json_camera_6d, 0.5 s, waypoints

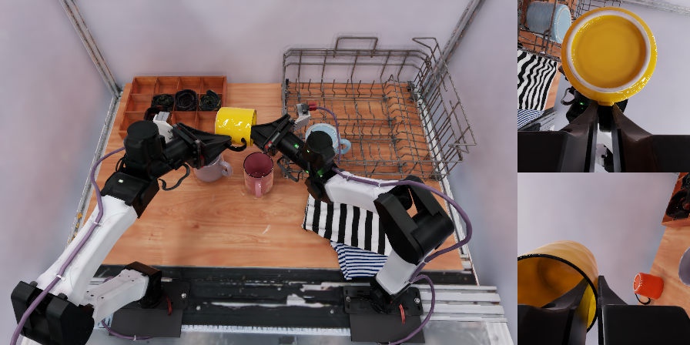R -29 -107 848, -77 -62 19, 7 21 97, 6. L -78 -74 778, 70 -48 53, 9 -68 -72, 13. Camera 948, -2 -50 -86
{"right": {"position": [-0.029, -0.107, 0.848], "rotation": [0.640, -0.759, 0.119, 0.070, 0.212, 0.975], "gripper": 0.006}, "left": {"position": [-0.078, -0.074, 0.778], "rotation": [-0.711, -0.553, 0.435, 0.088, -0.684, -0.724], "gripper": 0.013}}

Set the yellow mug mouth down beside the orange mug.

{"right": {"position": [-0.029, -0.107, 0.849], "rotation": [0.636, -0.763, 0.119, 0.075, 0.215, 0.974], "gripper": 0.000}, "left": {"position": [-0.077, -0.075, 0.776], "rotation": [-0.710, -0.557, 0.431, 0.087, -0.677, -0.731], "gripper": 0.000}}
